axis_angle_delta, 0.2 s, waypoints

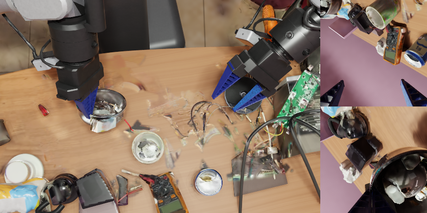R 321 -120 185, 60 -17 -78, -60 56 -58, 4. L 358 178 223, 39 -78 -50, 33 62 -71, 76. Camera 516 4 1047, -21 4 -98, 20 98 0

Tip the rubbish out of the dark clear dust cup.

right position: 4.1 3.9 0.5; rotation: 0.90 -0.18 0.40 18.9; gripper: 0.0
left position: 0.0 0.0 0.0; rotation: -0.47 0.73 0.50 0.4; gripper: 7.6
